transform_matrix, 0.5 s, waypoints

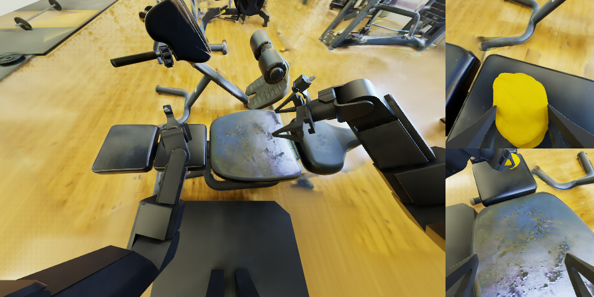R 484 -145 182, 21 72 -66, 96 -29 0, 99. L 547 224 45, 67 29 -68, 35 -93 -6, 53. Base. Camera 217 27 479, 50 0 -87, 0 -100 0
right matrix: 0.192 0.958 0.212 0.484 0.636 -0.286 0.716 -0.145 0.747 -0.002 -0.665 0.182; gripper: 0.099
left matrix: 0.654 0.353 0.669 0.547 0.202 -0.934 0.295 0.224 0.729 -0.058 -0.682 0.045; gripper: 0.053
base: 0.000 0.000 0.000

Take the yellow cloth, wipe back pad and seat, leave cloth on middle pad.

right matrix: 0.188 0.960 0.209 0.485 0.632 -0.281 0.722 -0.144 0.752 -0.003 -0.659 0.182
left matrix: 0.640 0.354 0.682 0.549 0.198 -0.934 0.299 0.225 0.742 -0.056 -0.668 0.053; gripper: 0.048
